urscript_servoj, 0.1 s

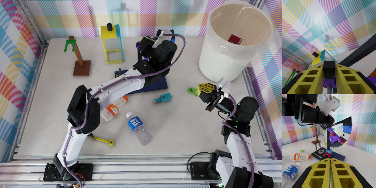R joints -17 50 15 40 -64 6, 268 -232 244, 69 72 3, 73 -69 -1, 0. L joints -51 123 111 -7 -64 17, 469 -32 295, 96 25 -16, 12 -82 -56, 18. Camera -166 -6 948, 50 1 -87, -1 -100 -1
servoj([-0.3023, 0.8668, 0.2573, 0.6998, -1.1217, 0.1028]) # right
rq_move(255) # right
servoj([-0.8956, 2.1527, 1.9386, -0.1249, -1.1200, 0.2993]) # left
rq_move(206) # left

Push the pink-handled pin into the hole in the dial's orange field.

servoj([-0.8850, 2.1647, 1.9514, -0.1117, -1.1105, 0.3166]) # left
rq_move(255) # left
